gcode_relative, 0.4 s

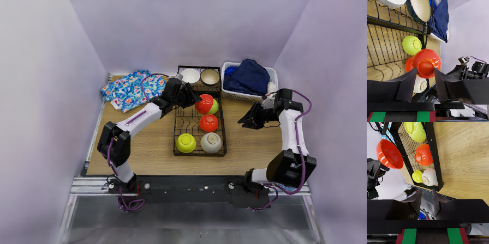R 263 -260 198, 38 55 -74, -27 -70 -66, 30. L 387 -36 214, 60 -65 -46, -10 -63 77, 50. Camera -162 36 949, 49 -1 -87, 0 -100 1

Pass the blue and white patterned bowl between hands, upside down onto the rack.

T1 G91 G1 X-72.1 Y-63.2 Z-29.9 A-23.0 B3.9 C-5.0 S29.5
T2 G91 G1 X39.3 Y9.9 Z-9.6 A23.5 B-0.3 C-1.2 S8.5
